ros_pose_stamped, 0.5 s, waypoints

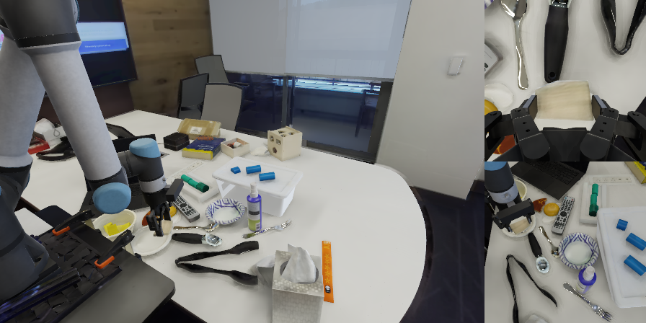R 365 -65 81, 0 -1 -100, -89 -45 0, 65. Camera -47 -660 653, 74 49 -46, 53 -85 -4
pose: {position: {x: 0.3648, y: -0.0652, z: 0.0814}, orientation: {x: 0.853, y: -0.522, z: 0.004, w: 0.003}}
gripper: {position: 0.0648}

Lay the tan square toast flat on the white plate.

pose: {position: {x: 0.3388, y: -0.0059, z: 0.0376}, orientation: {x: 0.929, y: -0.371, z: 0.000, w: 0.003}}
gripper: {position: 0.0248}
